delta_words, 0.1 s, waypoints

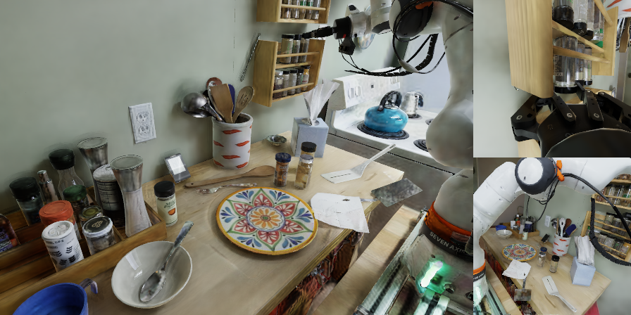R 280 30 1154, -97 23 9, -10 -2 -100, 50. Camera 467, 2 46 89, 100 -3 0

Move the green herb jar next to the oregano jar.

R right 0 tipleft 1 open 14
